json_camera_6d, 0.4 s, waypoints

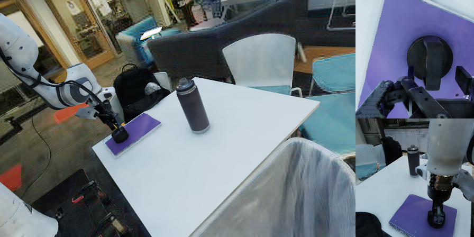R -297 52 1060, 35 78 53, -78 -7 62, 60. Camera 563, -34 -78 -52
{"arm": {"position": [-0.297, 0.052, 1.060], "rotation": [-0.518, 0.626, -0.583, -0.782, -0.071, 0.619], "gripper": 0.060}}

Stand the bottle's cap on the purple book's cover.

{"arm": {"position": [-0.304, 0.040, 1.048], "rotation": [-0.522, 0.617, -0.589, -0.781, -0.068, 0.621], "gripper": 0.060}}
